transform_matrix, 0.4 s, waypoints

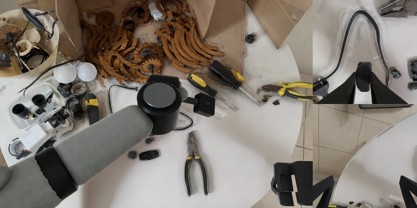R 310 -185 135, 0 0 -100, 2 100 0, 89. L 487 68 52, 0 0 -100, -99 14 0, 19. Camera 280 79 603, 39 1 -92, 1 -100 -1
right matrix: -1.000 0.024 0.005 0.310 0.024 1.000 -0.003 -0.185 -0.005 -0.003 -1.000 0.135; gripper: 0.089
left matrix: -0.144 -0.990 0.000 0.487 -0.990 0.144 -0.002 0.068 0.002 0.000 -1.000 0.052; gripper: 0.019

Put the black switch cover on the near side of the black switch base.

left matrix: -0.156 -0.988 -0.003 0.357 -0.988 0.156 -0.004 0.102 0.005 0.002 -1.000 0.053; gripper: 0.012
